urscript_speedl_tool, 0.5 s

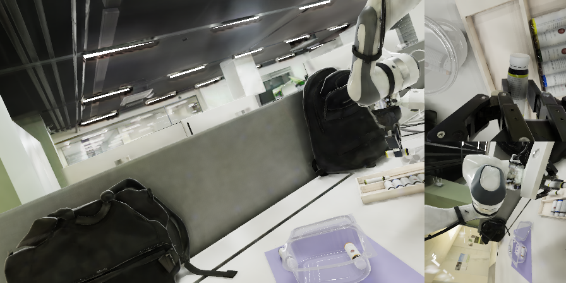R 535 313 896, 5 99 16, -66 15 -73, 22. Camera 415, -2 6 100, 93 37 0

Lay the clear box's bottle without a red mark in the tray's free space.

speedl(in_tool([0.002, 0.009, 0.075, -0.01, 0.02, -0.22]), a=5)
rq_move(255)
